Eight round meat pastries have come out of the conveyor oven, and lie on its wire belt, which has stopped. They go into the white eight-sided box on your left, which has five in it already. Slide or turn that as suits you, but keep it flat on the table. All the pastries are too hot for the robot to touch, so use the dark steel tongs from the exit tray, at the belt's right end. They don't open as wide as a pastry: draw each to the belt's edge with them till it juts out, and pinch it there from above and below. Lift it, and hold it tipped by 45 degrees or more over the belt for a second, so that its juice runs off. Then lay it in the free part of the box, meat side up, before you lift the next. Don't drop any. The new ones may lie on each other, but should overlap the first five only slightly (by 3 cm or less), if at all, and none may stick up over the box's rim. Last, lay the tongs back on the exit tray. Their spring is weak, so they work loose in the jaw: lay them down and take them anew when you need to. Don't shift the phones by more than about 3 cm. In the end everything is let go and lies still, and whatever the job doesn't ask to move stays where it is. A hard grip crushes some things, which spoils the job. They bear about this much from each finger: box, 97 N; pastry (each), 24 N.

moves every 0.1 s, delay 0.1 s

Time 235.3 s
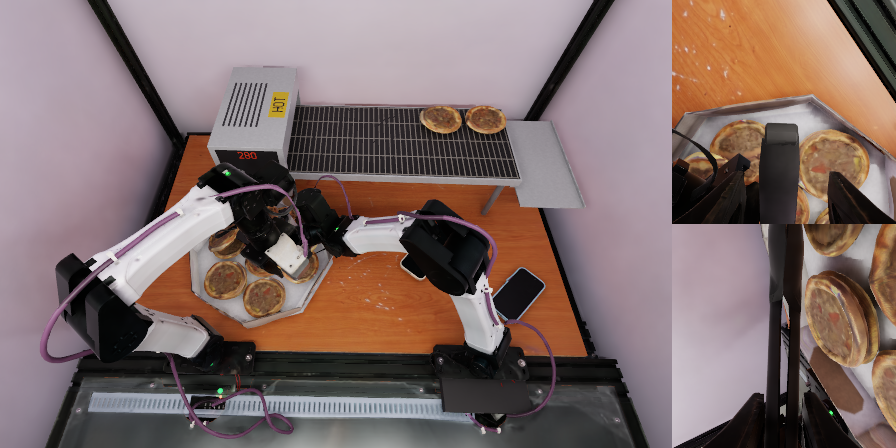C559 R446683340409537485540589480017 L469670325528594482441502419041

R497490498500498504500 L505494495498499494500
R498491498500499504500 L505494495497499495500
R498493499500499503500 L504495496497499495500
R499496499 L503497498498499497500
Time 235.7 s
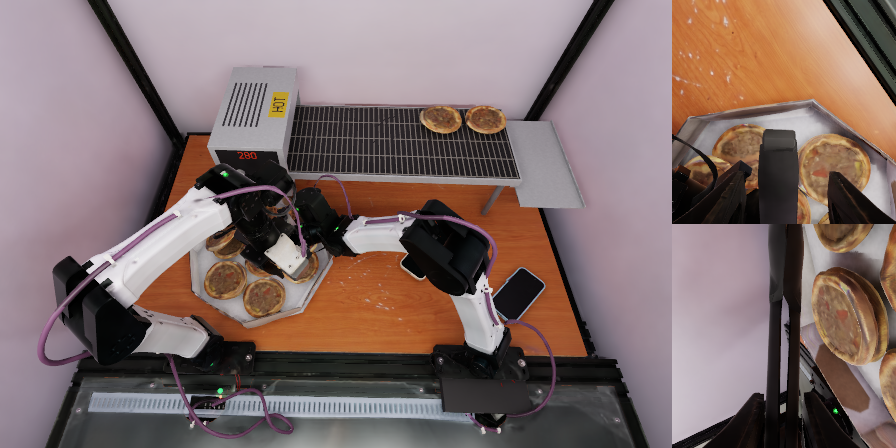C559 R446682340408536484538590481017 L470670325530594482441503419041

L502498498
L501499499
hold
hold
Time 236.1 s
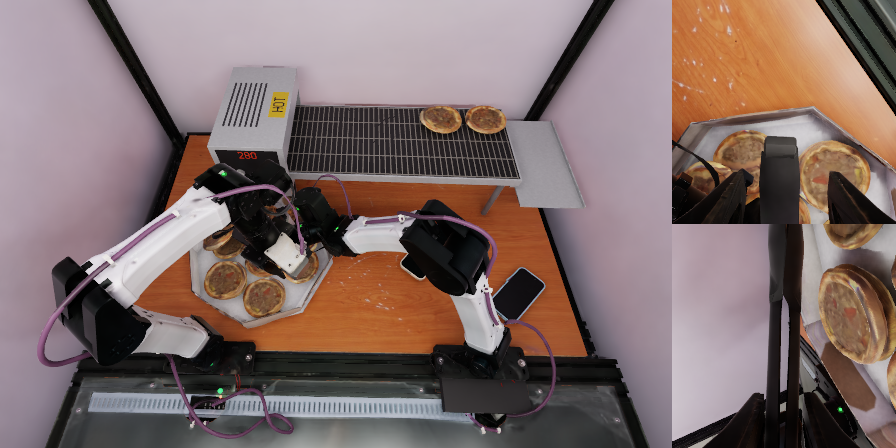C559 R445680339407534483537591481017 L471669324533592480442503419041

hold
L499500501
L498499502500501500500
L497499504
L496499506
L497499505
L499499504
